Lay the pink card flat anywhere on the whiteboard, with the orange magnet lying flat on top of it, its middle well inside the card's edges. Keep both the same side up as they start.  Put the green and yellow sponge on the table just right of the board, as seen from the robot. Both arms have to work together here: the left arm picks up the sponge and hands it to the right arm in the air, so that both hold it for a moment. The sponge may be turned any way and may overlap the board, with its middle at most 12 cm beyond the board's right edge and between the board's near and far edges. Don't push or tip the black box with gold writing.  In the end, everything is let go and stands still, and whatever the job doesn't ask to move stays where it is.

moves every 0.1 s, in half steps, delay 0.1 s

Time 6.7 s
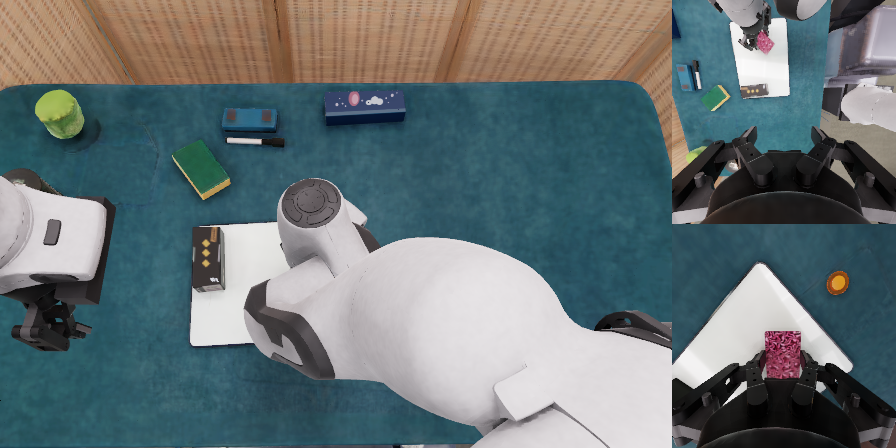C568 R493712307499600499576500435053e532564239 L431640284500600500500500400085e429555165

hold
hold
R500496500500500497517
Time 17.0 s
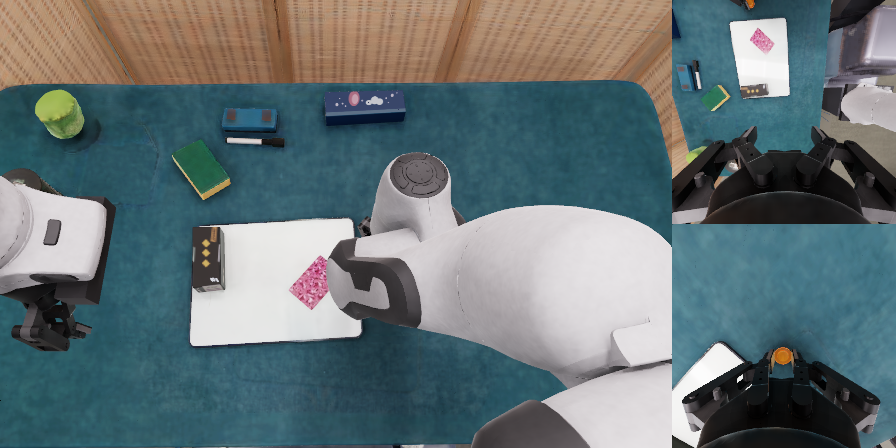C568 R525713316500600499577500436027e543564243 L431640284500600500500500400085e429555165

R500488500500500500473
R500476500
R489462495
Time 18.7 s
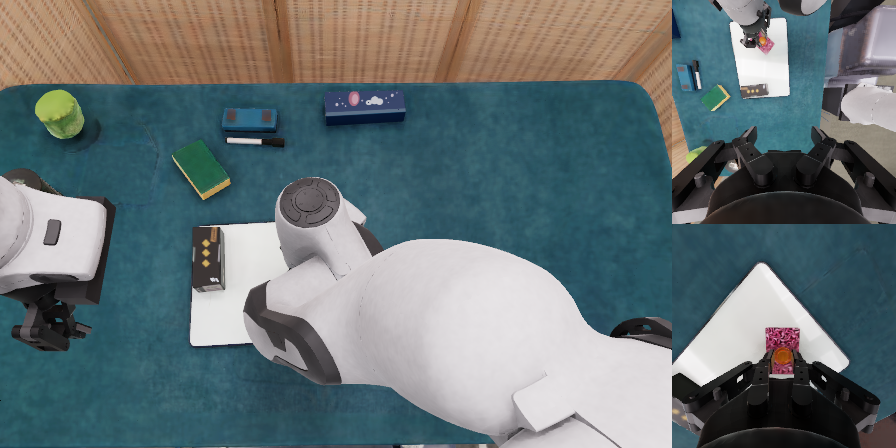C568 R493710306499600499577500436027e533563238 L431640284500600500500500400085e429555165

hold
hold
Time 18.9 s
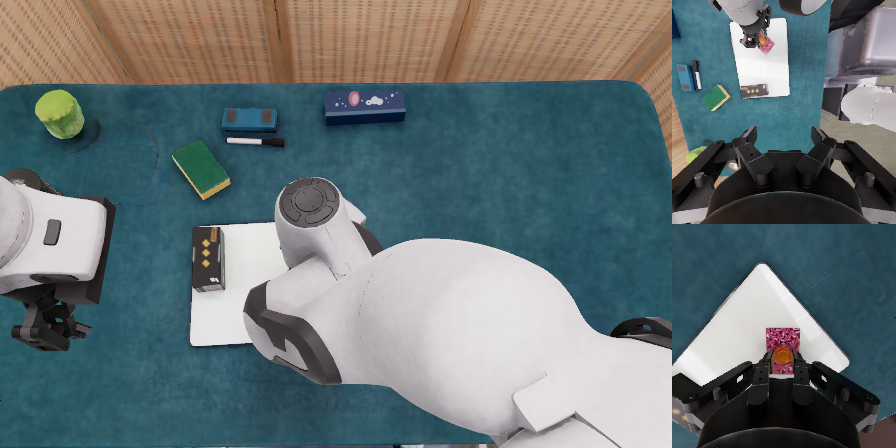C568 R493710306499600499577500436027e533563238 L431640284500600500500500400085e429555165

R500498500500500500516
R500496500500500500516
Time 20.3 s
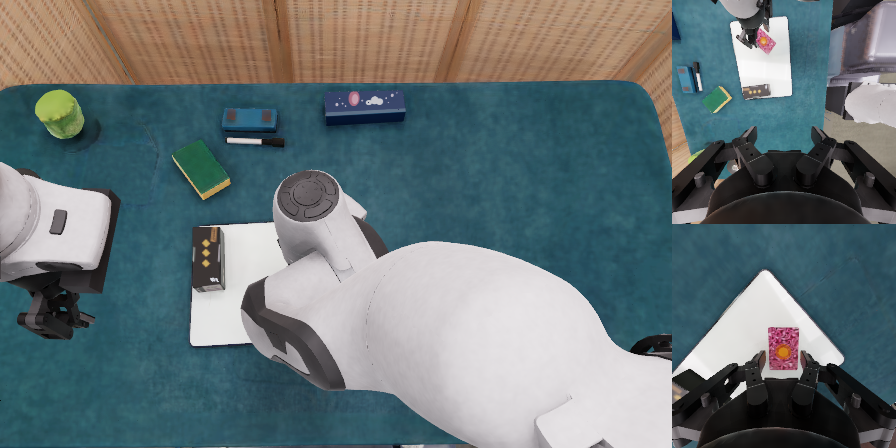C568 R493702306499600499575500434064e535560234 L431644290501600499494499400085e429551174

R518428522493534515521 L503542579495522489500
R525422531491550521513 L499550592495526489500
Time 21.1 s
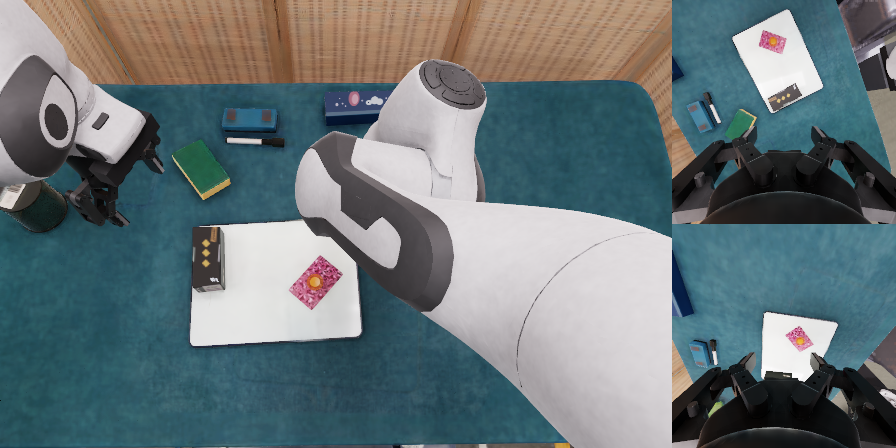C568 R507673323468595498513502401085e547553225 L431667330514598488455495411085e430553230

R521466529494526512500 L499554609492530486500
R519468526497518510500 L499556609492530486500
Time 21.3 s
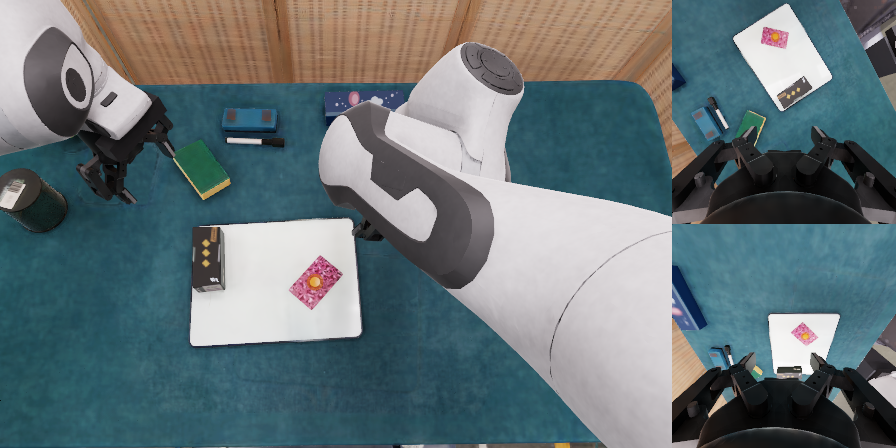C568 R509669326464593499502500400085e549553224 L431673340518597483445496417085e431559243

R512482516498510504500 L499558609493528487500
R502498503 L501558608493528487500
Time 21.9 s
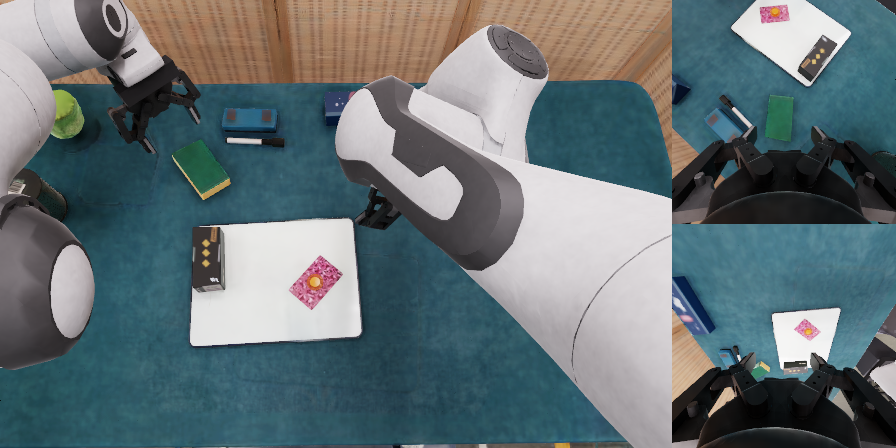C568 R511667328462593500498499400085e549552224 L431692368523593472424500435085e427590272

L499538523498510497500
L500534517499506498500
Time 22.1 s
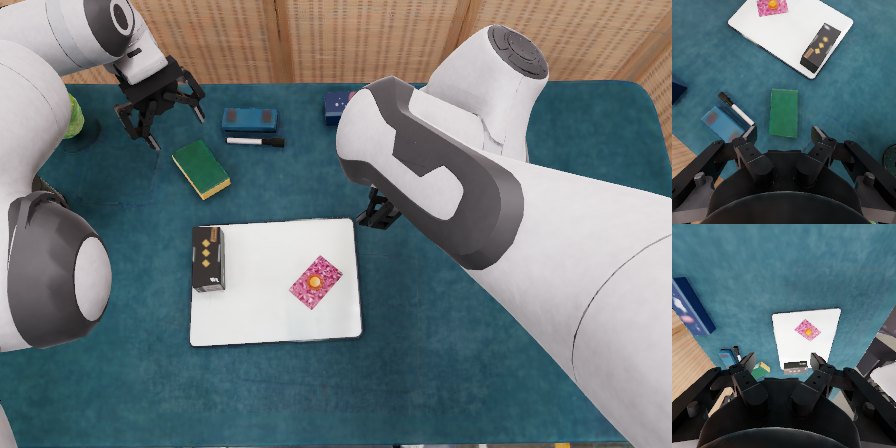C568 R511667328462593500498499400085e549553224 L431696370523593471421500438085e427597275

L500520507
L497506502
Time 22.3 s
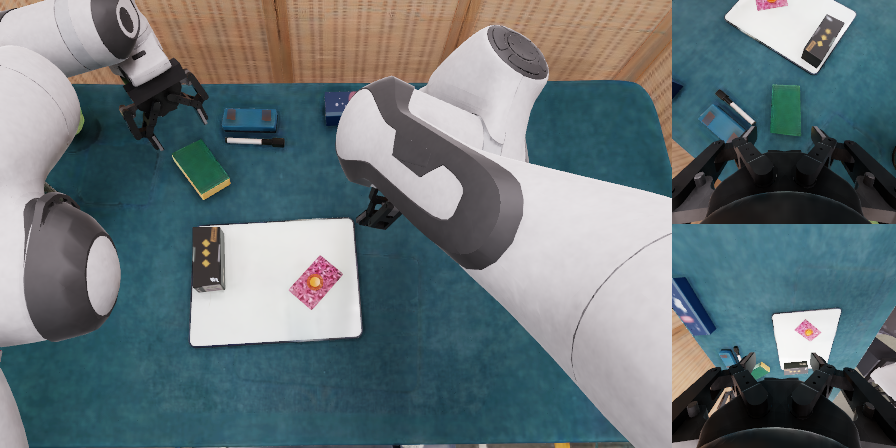C568 R511667328462593500498499400085e549553224 L431699371523593470421500439085e426600277

L498496501
hold
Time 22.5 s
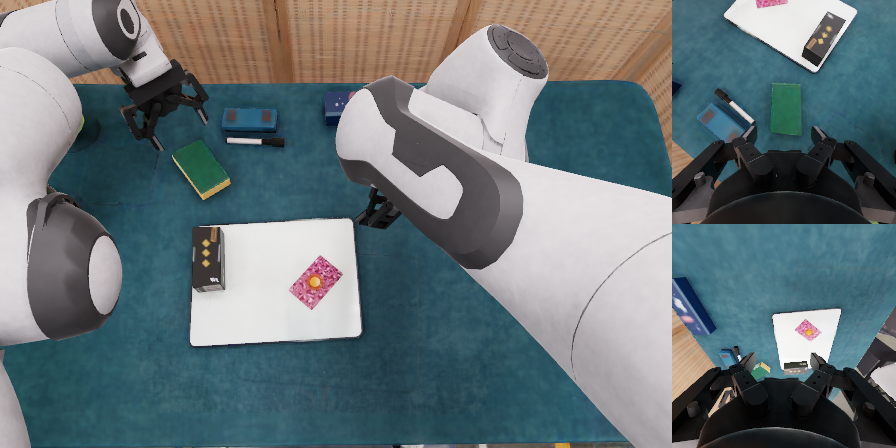C568 R511667328462593500498499400085e549553224 L431699371523593470421500439085e426601277

hold
hold
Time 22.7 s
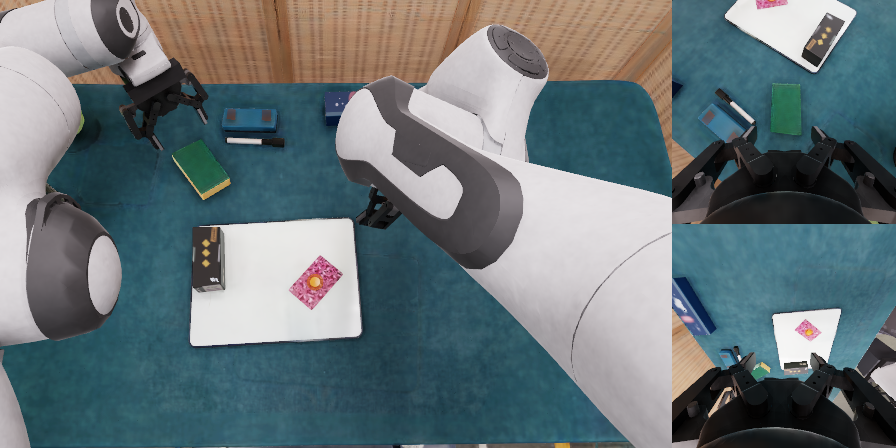C568 R511667328462593500498499400085e549553224 L431699371523593470421500439085e426601277

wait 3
L501520492
L502538486
L507552483
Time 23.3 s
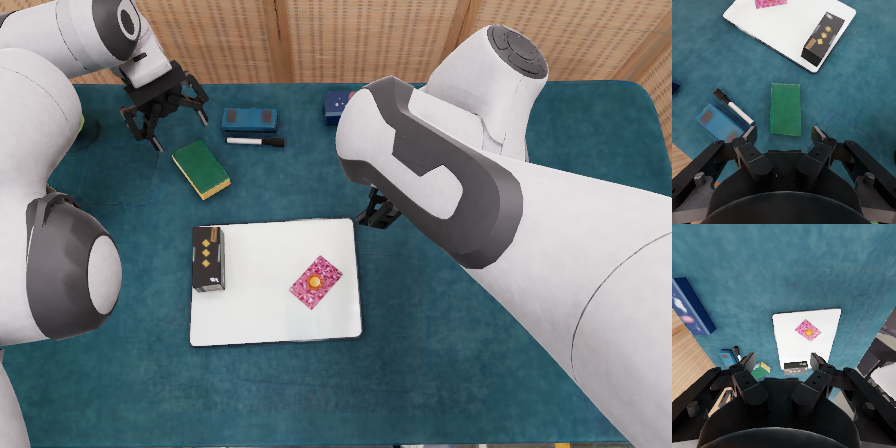C568 R511667328462593500498499400085e549553224 L431702370523592470420500439085e426601277

L508548484
L509534489
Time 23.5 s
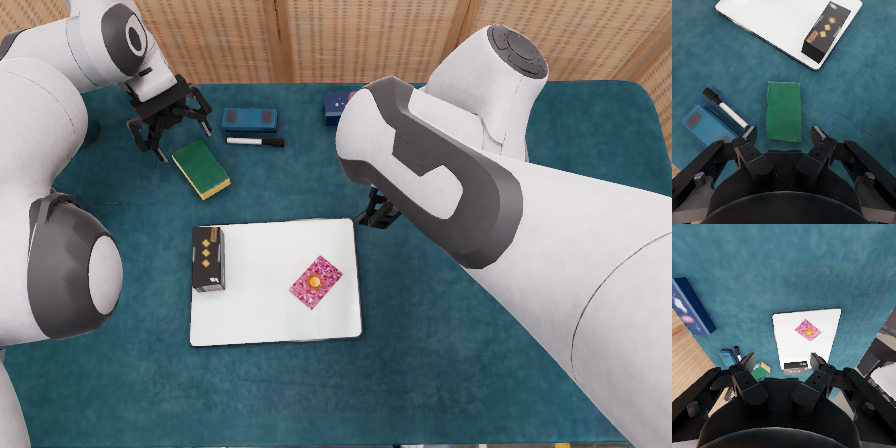C568 R511667328462593500498499400085e549553224 L432707368523593470420500439085e427601277

L507528490
L505520494
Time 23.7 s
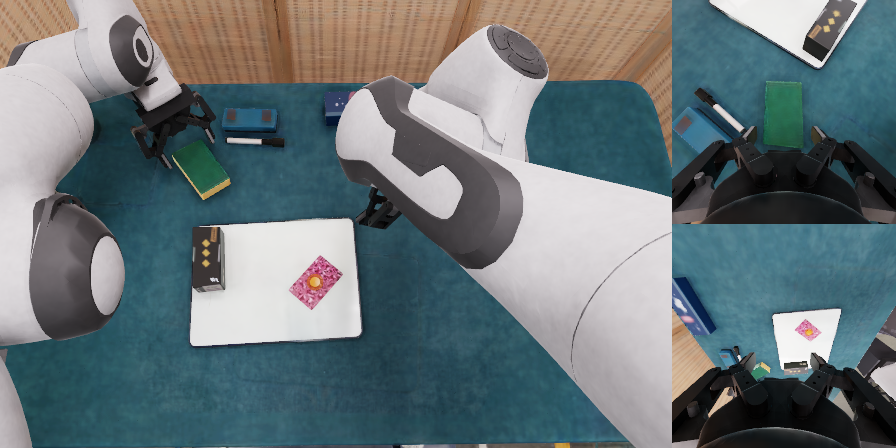C568 R511667328462593500498499400085e549553224 L433710367523593470420500439085e427601277

L505518494
L503510498
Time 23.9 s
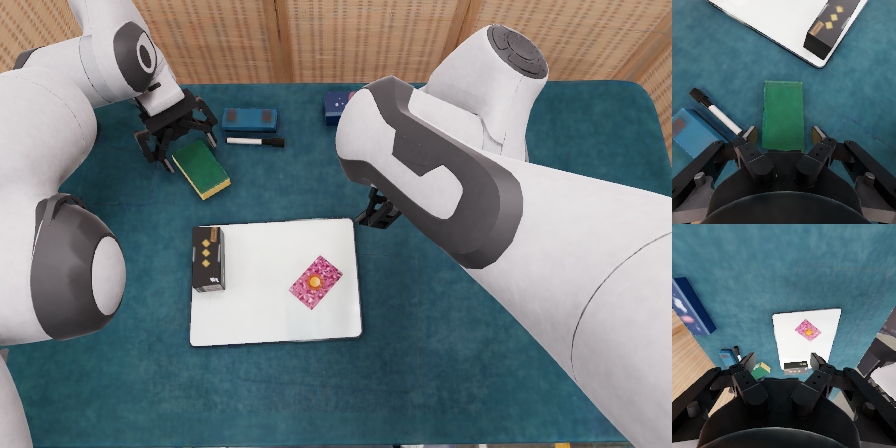C568 R511667328462593500498499400085e549553224 L433712366523593470420500439085e427601277

L503504500
hold
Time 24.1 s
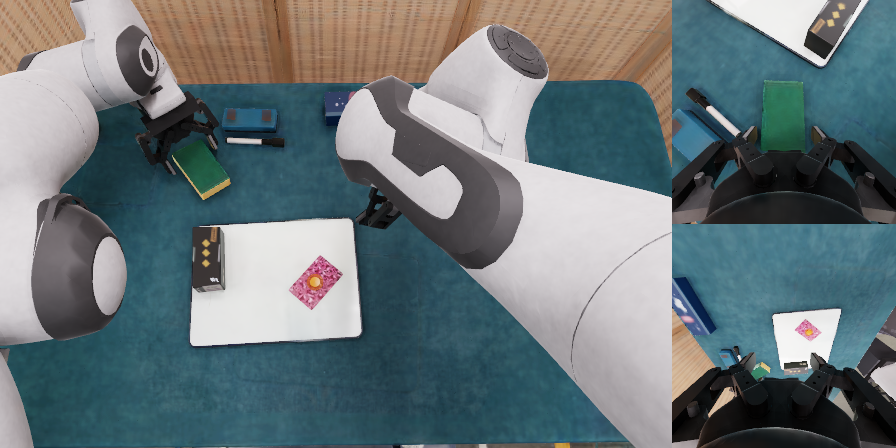C568 R511667328462593500498499400085e549553224 L433713366523593470420500439085e427601277

hold
hold
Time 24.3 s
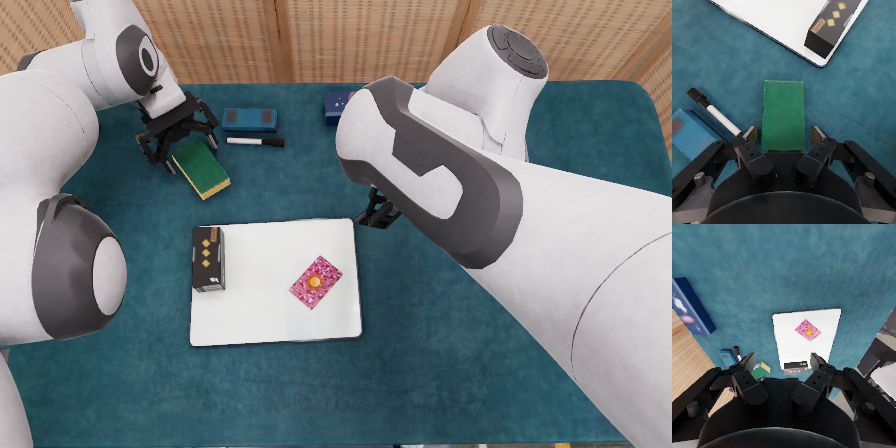C568 R511667328462593500498499400085e549553224 L433713366523593470420500439085e427601277

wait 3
L500498500500500500460
L500496500500500500460
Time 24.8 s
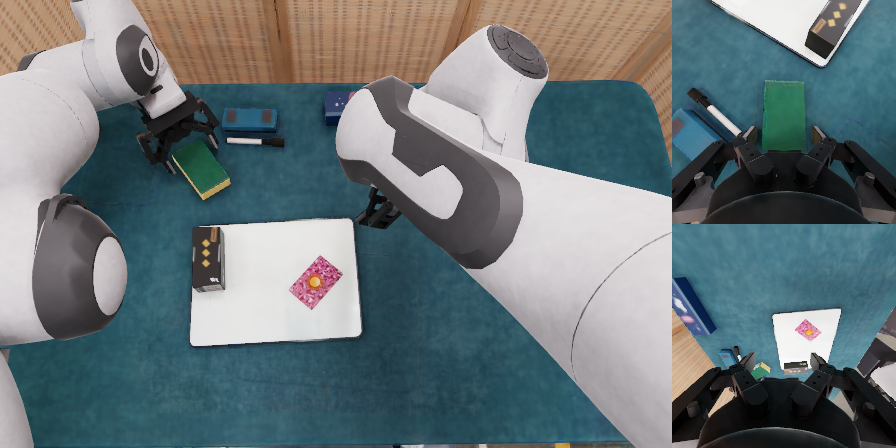C568 R511667328462593500498499400085e549553224 L433713366523593470420500439082e427601277

L500496500500500500460
L499496498500500500460
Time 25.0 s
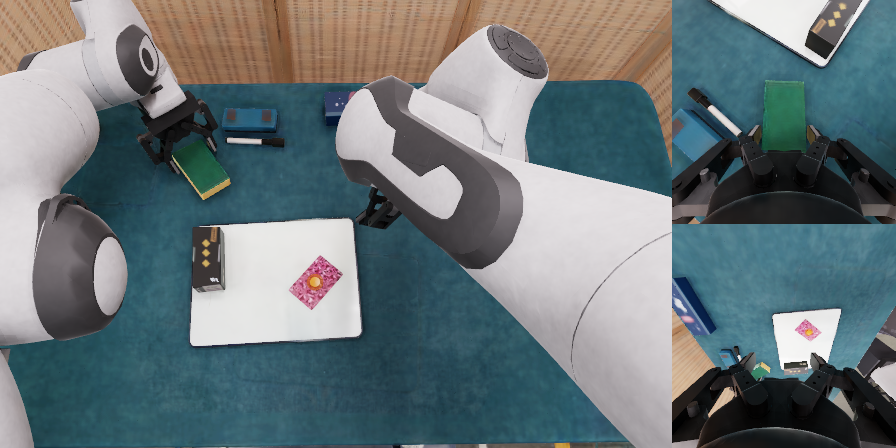C568 R511667328462593500498499400085e549553224 L433712367523593470420500439064e427601277

L499498498500500500460
L499498498500500500460
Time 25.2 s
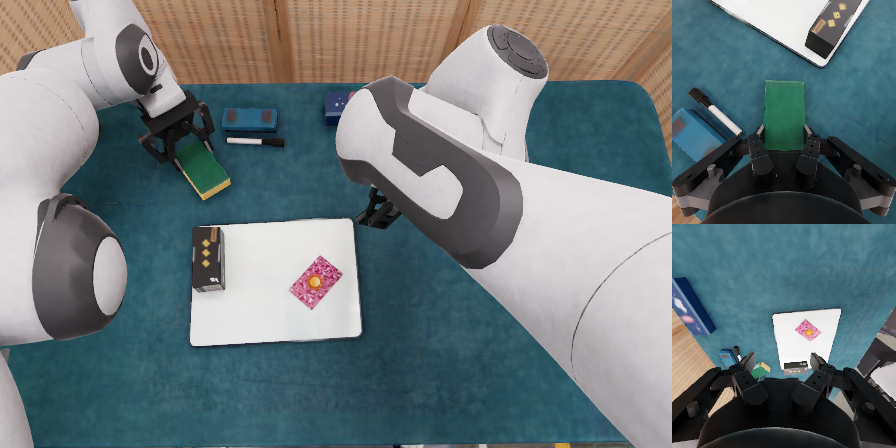C568 R511667328462593500498499400085e549553224 L433712367523593470420500439051e427601277

L500500500500500500460
L500500500500500500460
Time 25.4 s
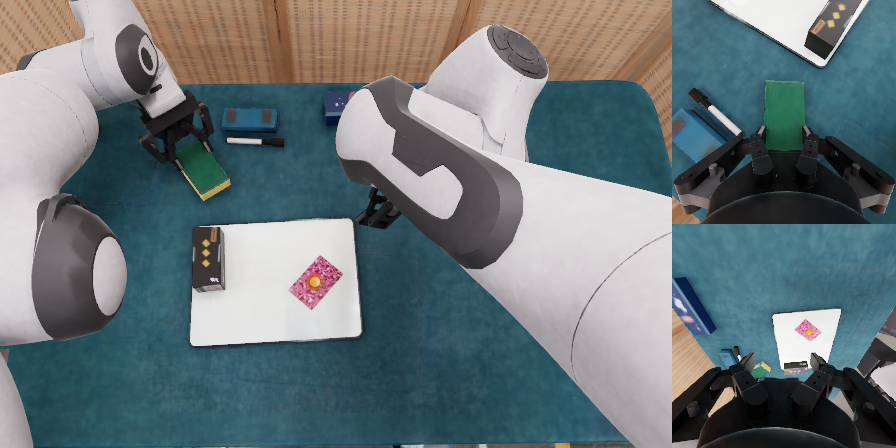C568 R511667328462593500498499400085e549553224 L433712366523593470420500439051e427601277

L500484500500500500460
L500470500
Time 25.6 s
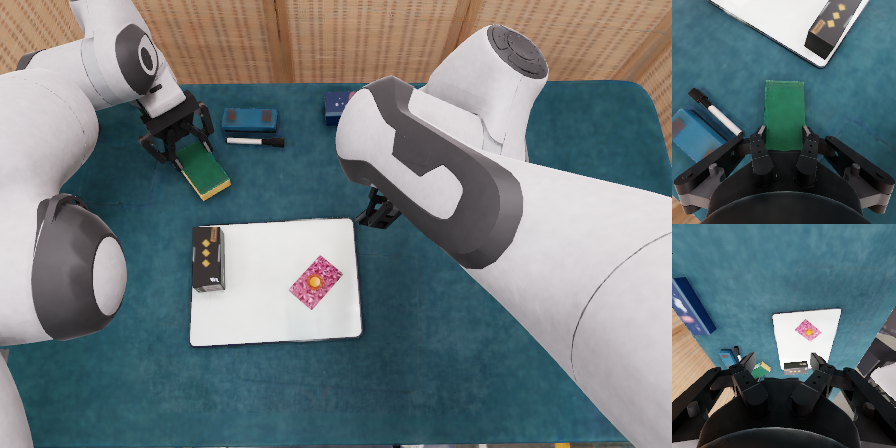C568 R511667328462593500498499400085e549553224 L433712367523593470420500439051e427600277

L502448499
L502442496
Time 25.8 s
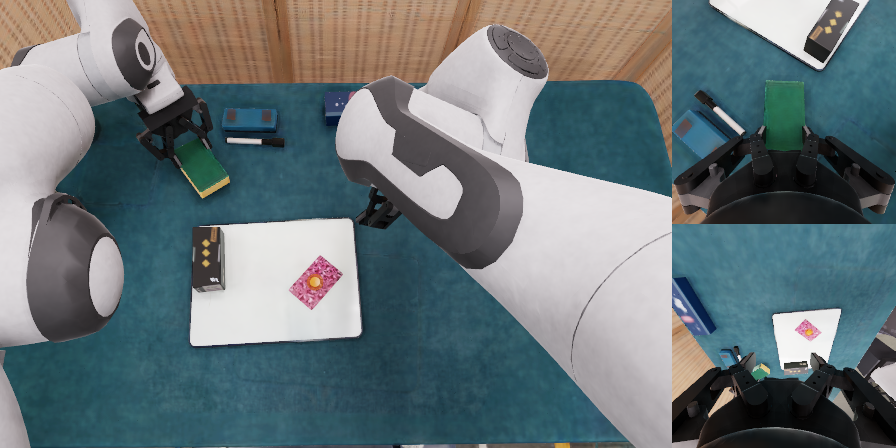C568 R511667328462593500498499400085e549553224 L433707367523593470420501439051e427598276

L520430483498488501490
L539420472498474501490
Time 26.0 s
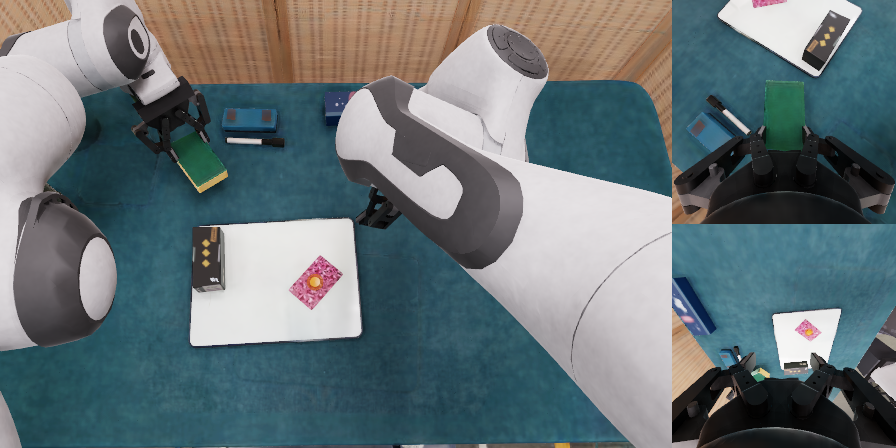C568 R511667328462593500498499400085e549553224 L434700366524593471423500437051e428593273

L576434448500462500490
L596458434501456502490
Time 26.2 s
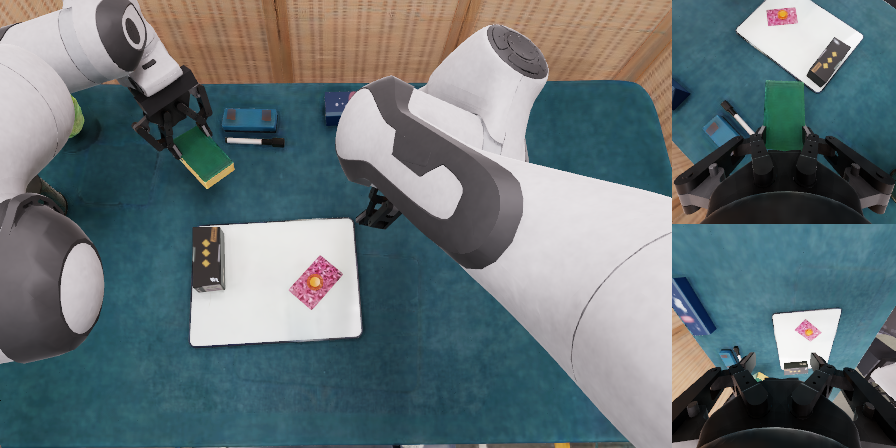C568 R511667328462593500498499400085e549553224 L441691362528592474432500427051e430584268

L609486422501454502490
L609488425503454500490
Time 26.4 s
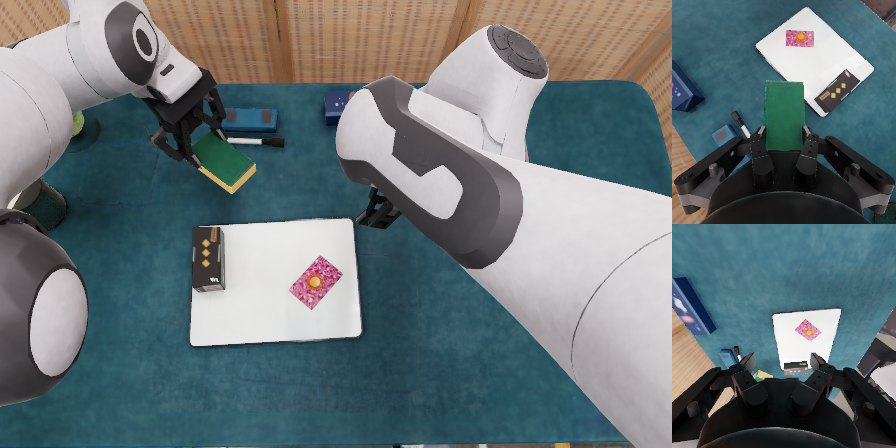C568 R511667328462593500498499400085e549553224 L453689354531592478445499416051e433574261

L605484427502454499490
L604484426502454499490
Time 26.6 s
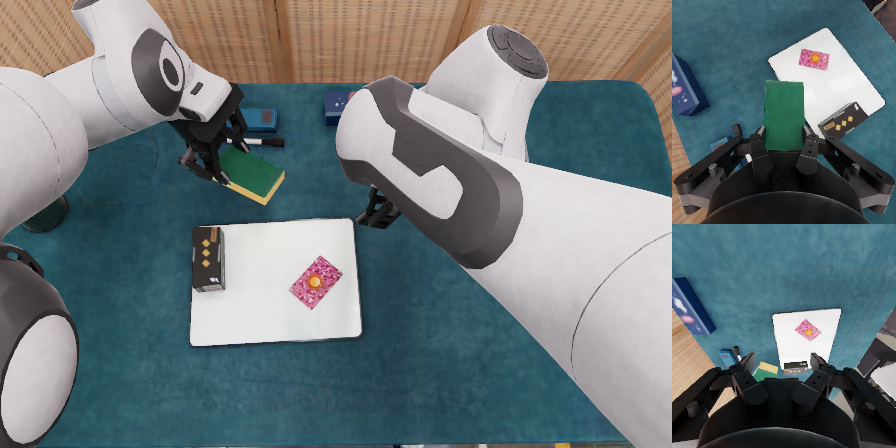C568 R511667328462593500498499400085e549553224 L464687346535592484460500408051e436567254

L602486432501458502490
L597486436501460502490
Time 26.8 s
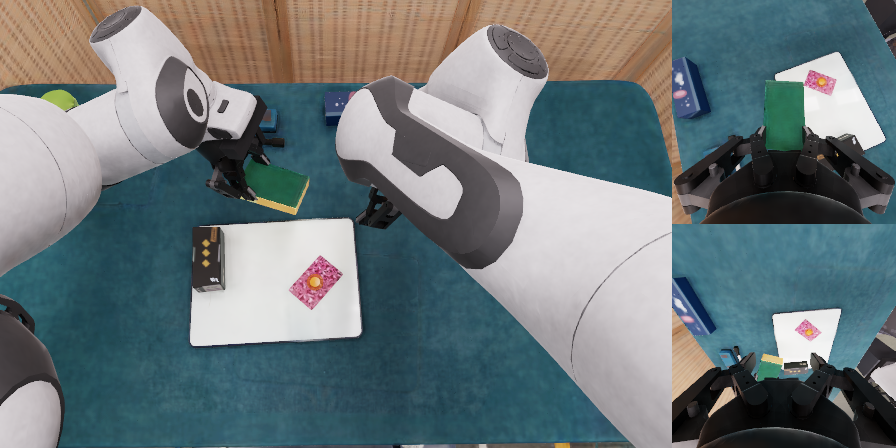C568 R511667328462593500498499400085e549553224 L475686339537592490476500403051e439562247

L576488451501468502490
L558492461503474500490
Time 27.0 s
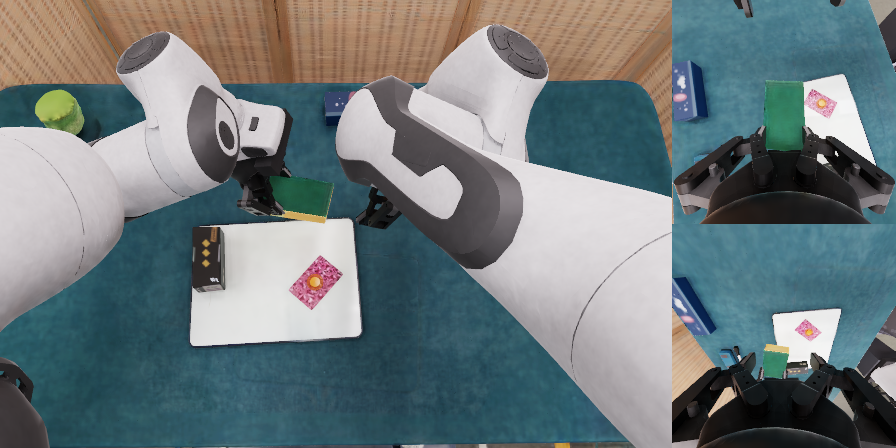C568 R511667328462593500498499400085e549553224 L484684333538593495488500401051e441559242

L541496471500482500490
L539494475500490500490
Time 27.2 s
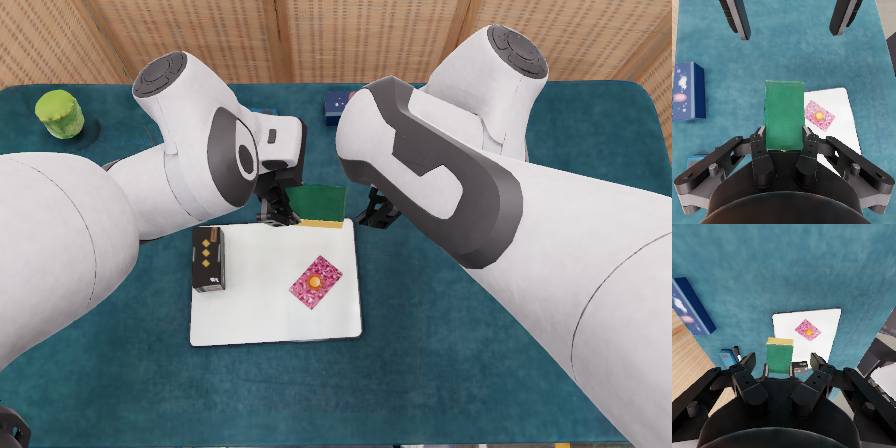C568 R511667328462593500498499400085e549553224 L488684330538593498495500400051e442557239

L521496488
L506498498
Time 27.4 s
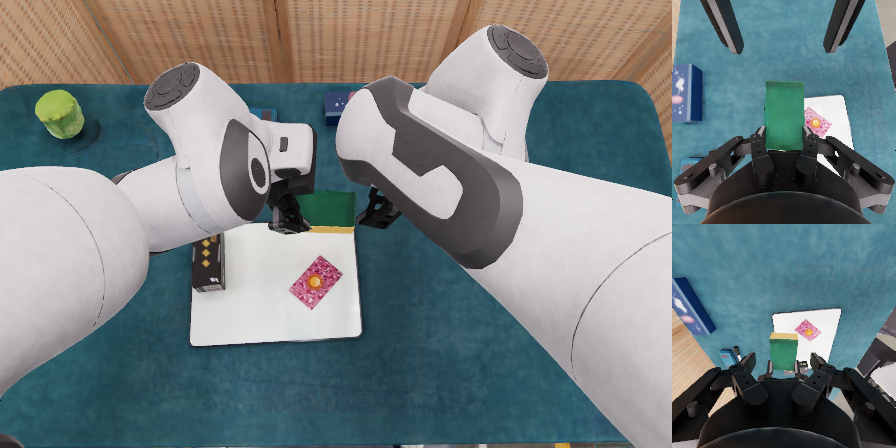C568 R511667328462593500498499400085e549553224 L491683328538593499497500400051e443557237

L497500502
hold
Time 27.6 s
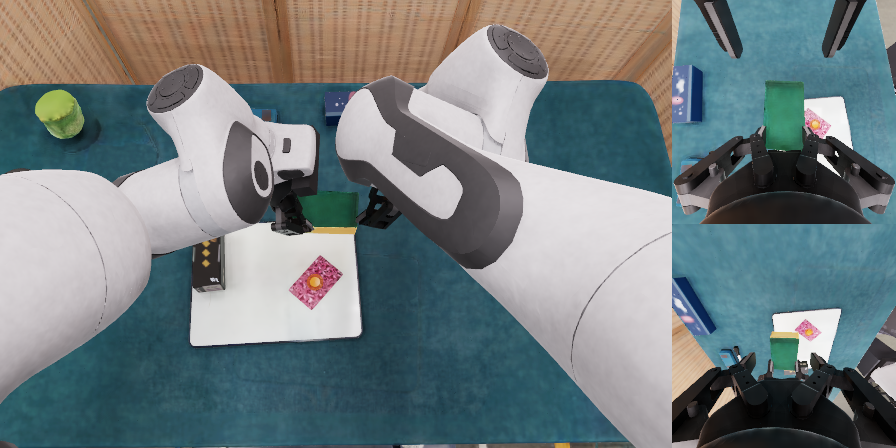C568 R511667328462593500498499400085e549553224 L490684328538593499497500400051e443557237

hold
hold
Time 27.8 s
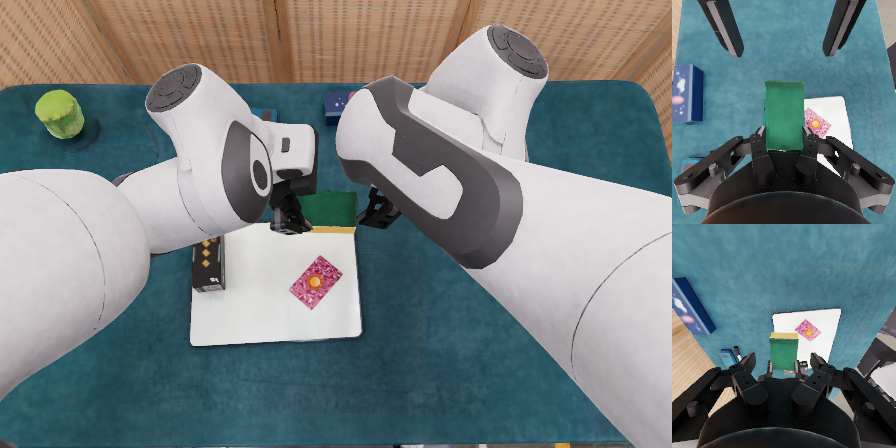C568 R511667328462593500498499400085e549553224 L491683328538593499497500400051e443557237

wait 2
R490520500
R479538498
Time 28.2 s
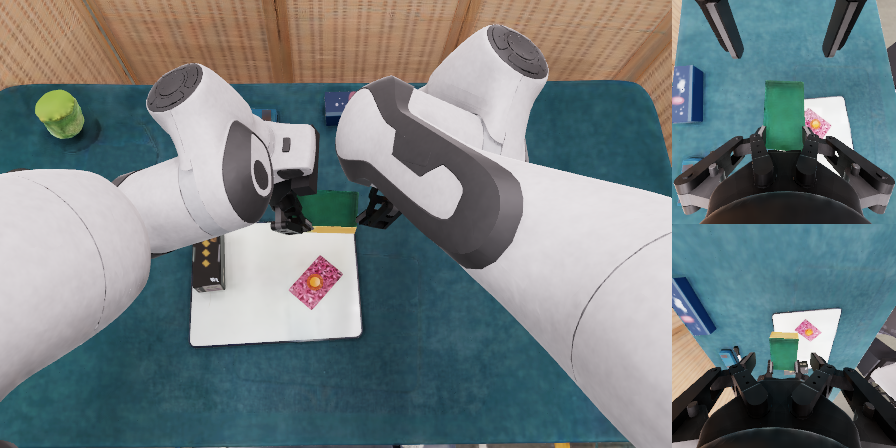C568 R510668328463593500498499400085e549553225 L491683328538593499497500400051e443557237

R473556500
R473556500
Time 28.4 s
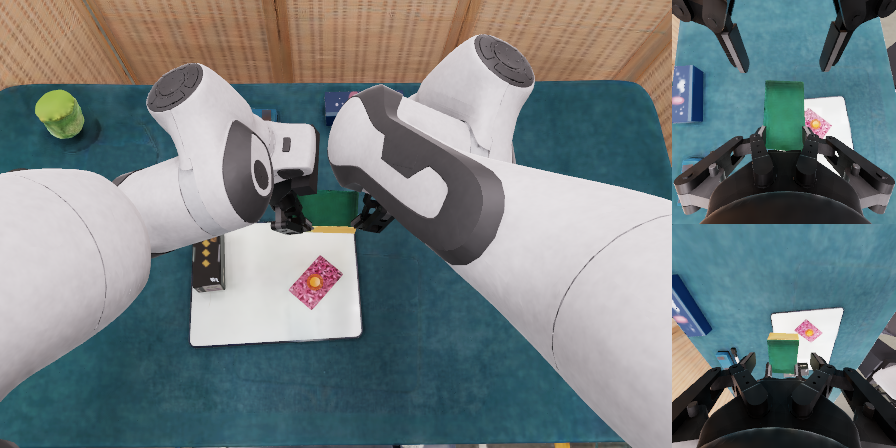C568 R507674328463593500498499400085e548554228 L491683328538593499497500400051e443557237

R478544501
R483536500
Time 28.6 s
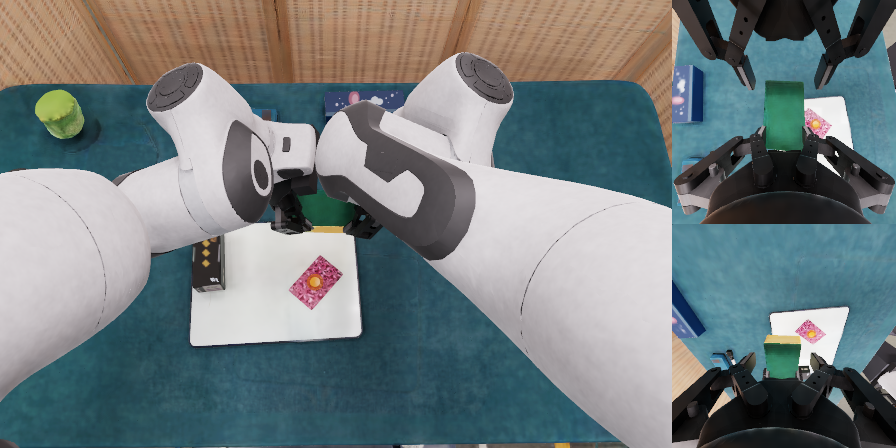C568 R505679328463593500498499400085e546556231 L491683328538593499497500400051e443557237

R488526501
R491522501
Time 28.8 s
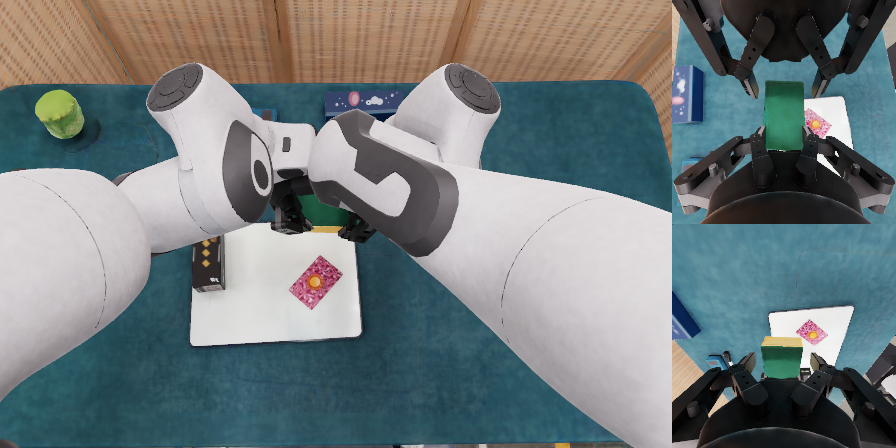C568 R504682328463593500498499400085e546557233 L491683328538593499497500400051e443557237

R494512502
R496502501
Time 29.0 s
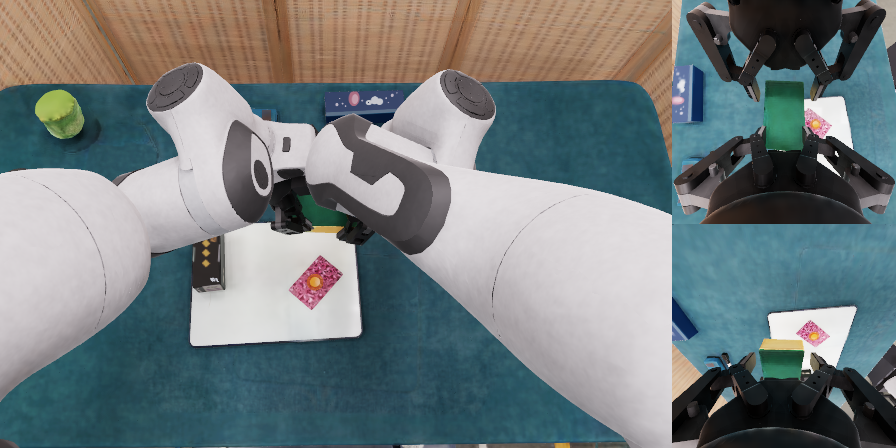C568 R503684328463593500498499400085e545557234 L491683328538593499497500400051e443557237

hold
hold
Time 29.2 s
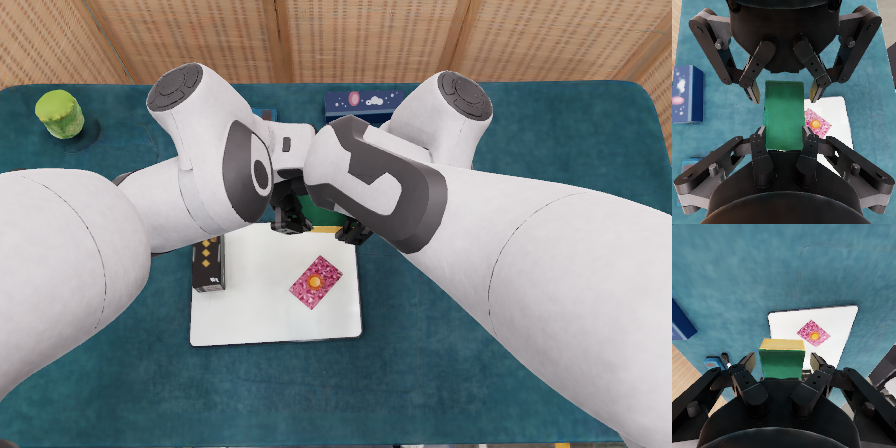C568 R503683328463593500498499400085e545557234 L491683328538593499497500400051e443557237

hold
R500498500501500502460
R500498500501500502460
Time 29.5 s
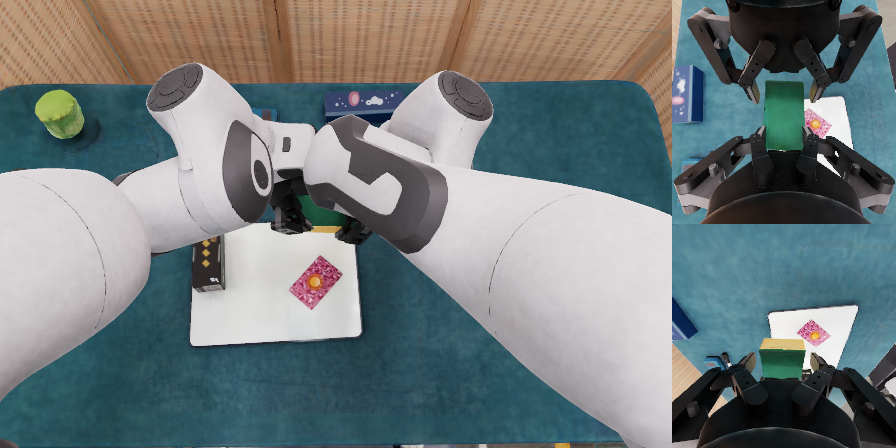C568 R503683328462593500498499400081e545557234 L491683328538593499497500400051e443557237

R502498499500500500460
R502498499500500500460
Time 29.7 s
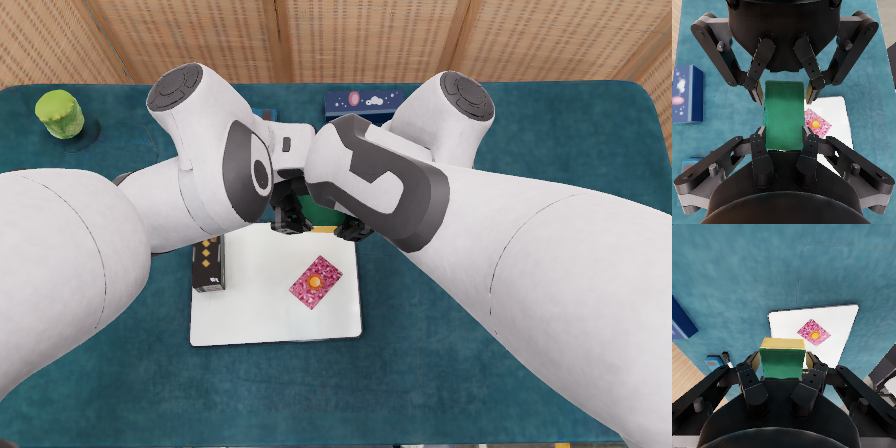C568 R503683328462592500498499400062e545557233 L491683328538593499497500400051e443557237

R500498500500500500460
R500498500500500500460
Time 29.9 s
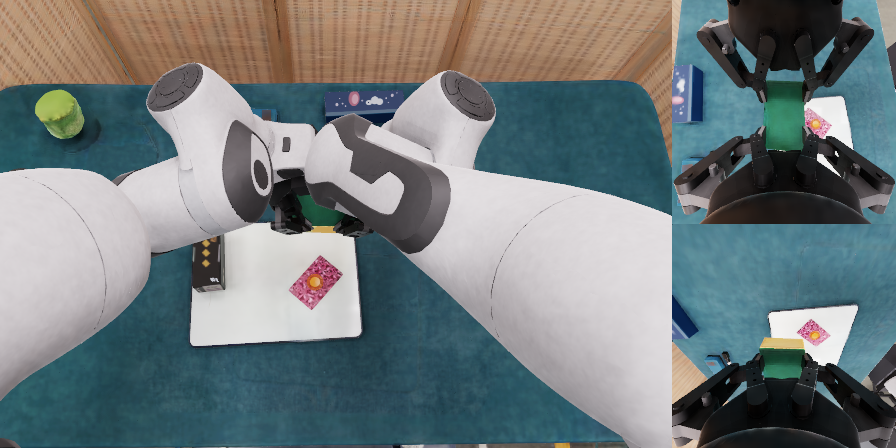C568 R503683328462593500498500400050e545557233 L491683328538593498497500400051e443557237

R499500498500500500460
R499500498500500500460
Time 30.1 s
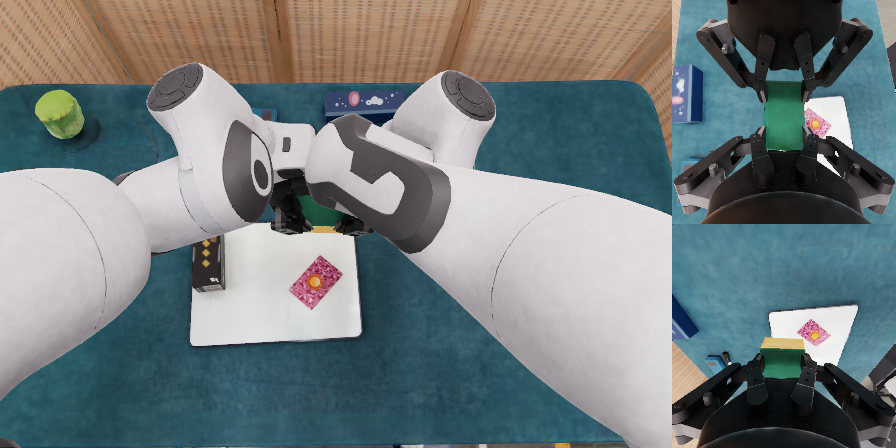C568 R503683328462593500498500400050e545557233 L491683328538593498497500400051e443557237

R499500498500500500460
hold
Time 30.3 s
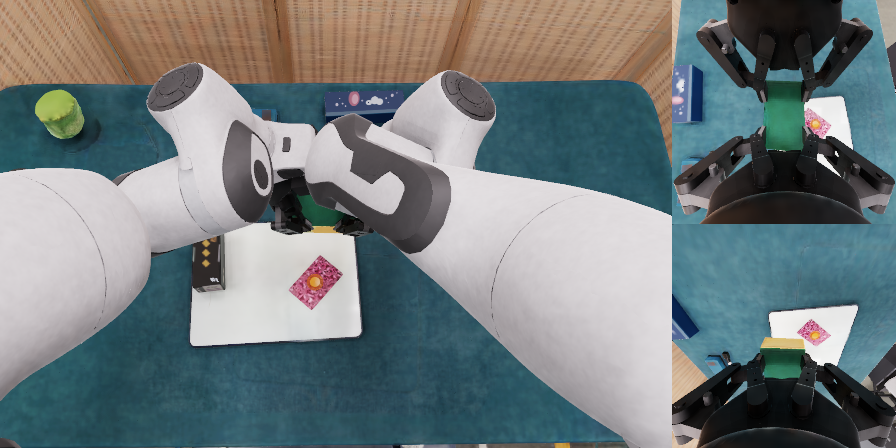C568 R503683328462593500498500400050e545557233 L491683328538593498497500400051e443557237

L500498500502500499534
L500498500500500500534
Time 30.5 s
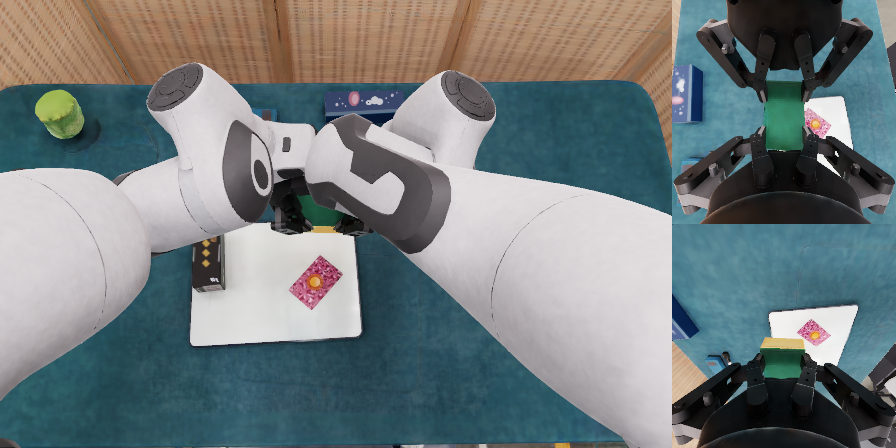C568 R503683328462593501498500400050e545557233 L491683328538593499497500400051e443557237

L500498500500500500534
L500500500500500500527
